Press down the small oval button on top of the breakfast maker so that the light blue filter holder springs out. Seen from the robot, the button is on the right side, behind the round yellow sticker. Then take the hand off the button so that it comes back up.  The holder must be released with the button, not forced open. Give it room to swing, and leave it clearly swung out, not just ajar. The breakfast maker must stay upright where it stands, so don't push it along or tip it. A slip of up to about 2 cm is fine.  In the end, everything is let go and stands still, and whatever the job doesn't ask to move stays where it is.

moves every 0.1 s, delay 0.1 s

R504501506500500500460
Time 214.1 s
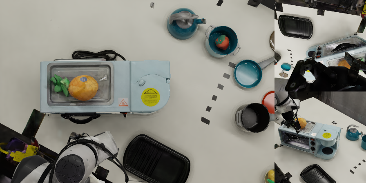C585 R481817243510598516406504534088e420716134

R507501512499500501460
R516503527498500501460
R525503542497500502460
R535507560496500503460
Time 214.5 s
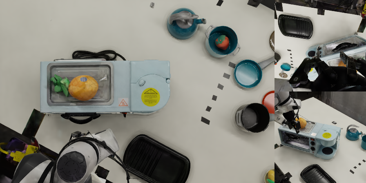C585 R483818247510598515406504534055e424714140

R543512572494500504460
R549518581493500505460
R552524586492500505465
R552528586492499505475
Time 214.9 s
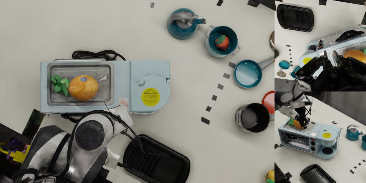C585 R494820265508599510406504534016e436710162

R550531583492499506484
R544531573492499506495
R539529565493499506500
R530524550495499505500
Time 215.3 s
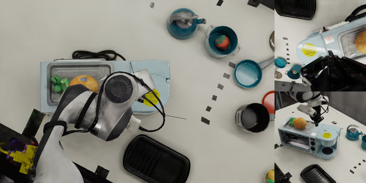C585 R506829286504600504406503534000e449715187

R522518538496499504500
R514509523497499503500
R508501512498499503500
R504496506
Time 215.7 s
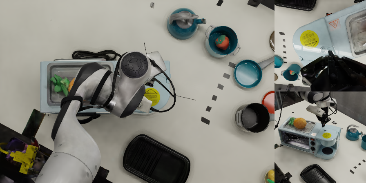C585 R511835294502600501406502533000e455720198

R502494502
R501495501
R501496500
R501497500
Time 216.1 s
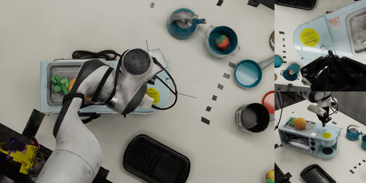C585 R512834295501600500406501533000e456721199

hold
hold
hold
hold
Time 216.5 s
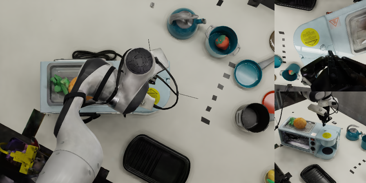C585 R512833295500600500405500533000e456721199

hold
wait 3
R502501498
R504502496
R505503495
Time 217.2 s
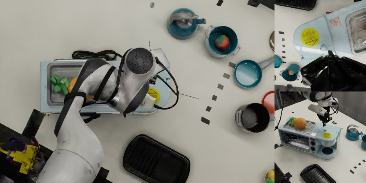C585 R512834295500600500406500533000e457721200

R505505494
R505506494
R504506494
R504507494
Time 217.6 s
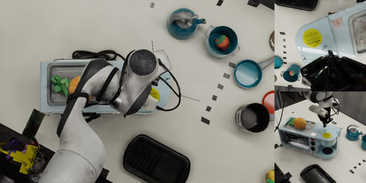C585 R514835293500600499406500533000e457722200

R503508494
R503508495
R501510496
R500511498
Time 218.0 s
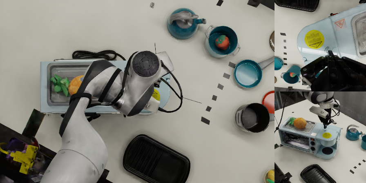C585 R515836292499600499406500533000e458722200

R499511499
R500512500
R500513500502500498500
R500512500502500498500
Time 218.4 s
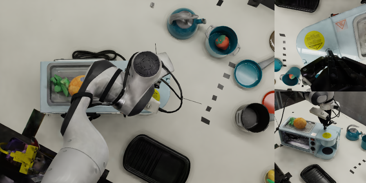C585 R515838292499600498406500533000e458723201

R500512500503500498500
R500513500503500498500
R500514500502500498500
R499517499
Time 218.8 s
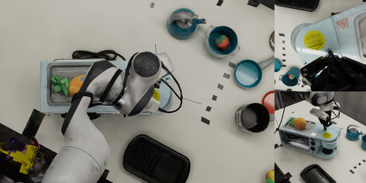C585 R515839292499600498406500533000e459723201

R500500500500500500500
hold
hold
hold
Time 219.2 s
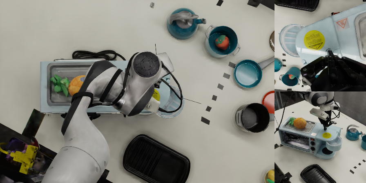C585 R516839292499600498406500533000e459723201

R500491499
R499481499
R499468499500500500540
R499457499500500500540
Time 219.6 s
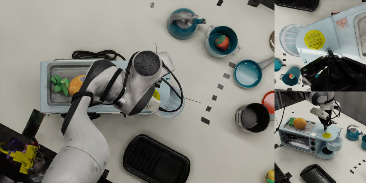C585 R516837293499600498406500533003e458722201

R498455498500500500540
R498458497500500500540
R498469496500500499540
R498479496500500499540
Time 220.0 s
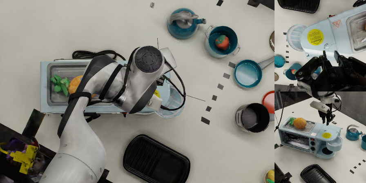C585 R516824293499600498405499533045e457721198

R498489496500500499540
R499494496500500499538
R499496496500500499529
R499497496500500499520
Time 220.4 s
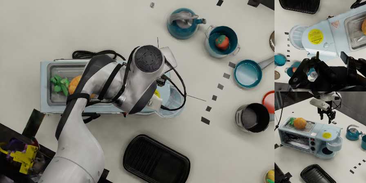C585 R516823293499600498405499533083e456720197

R499497496500500499510
R499497496
R499497496
R499497496
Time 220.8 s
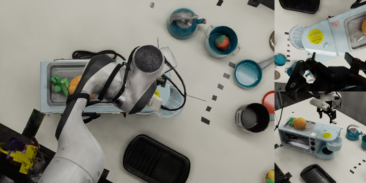C585 R516822293499600499406499533088e456720197

R498498496
R498500496
R499501497
R500501498
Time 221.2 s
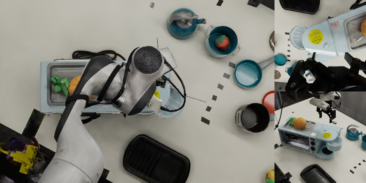C585 R515822292499600499406499533088e456719196

hold
hold
hold
hold
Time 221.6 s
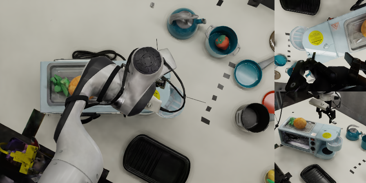C585 R515822292499600498405500532088e455719196

hold
hold
hold
hold
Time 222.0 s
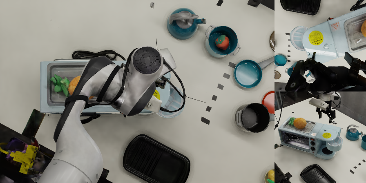C585 R515822292499600498405500532088e455719196

hold
hold
hold
hold
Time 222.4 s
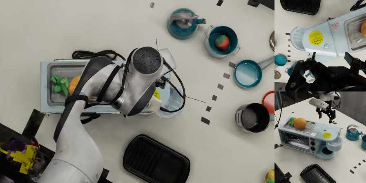C585 R515822292499600498405500532088e455719196

hold
hold
hold
hold
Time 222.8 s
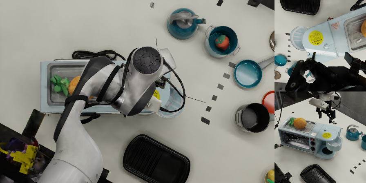C585 R515822292499600498405500533088e455719196

done
